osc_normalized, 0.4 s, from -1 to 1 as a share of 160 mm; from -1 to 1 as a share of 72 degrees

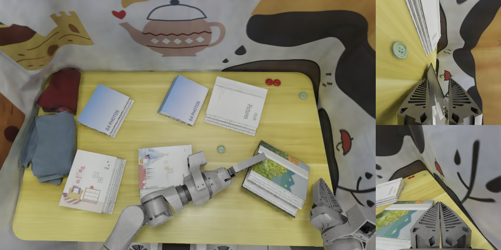R 350 -442 39, 76 -20 -61, -41 -88 -22, 0. L 416 -247 56, 43 -90 -12, 5 -11 99, 62. Camera 278 -47 780, 33 2 -94, 2 -100 -2

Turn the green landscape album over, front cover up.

[-0.002, 0.001, 0.067, 0.000, -0.002, 0.000, 1.00, 0.005, 0.004, 0.005, -0.002, -0.001, 0.002, -0.03]
